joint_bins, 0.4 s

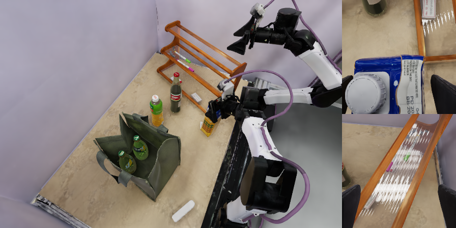R joints -13 40 68 -37 -11 -8, 244 -328 398, 99 -2 -17, 0 -99 11, 90. L joints -74 94 72 -18 -39 -27, 210 -89 198, 76 -40 -51, -47 -88 -2, 90. Camera 177 438 874, 25 -50 -83, -90 -44 0

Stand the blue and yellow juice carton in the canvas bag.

128 128 128 128 128 128 255 128 127 127 128 128 128 107
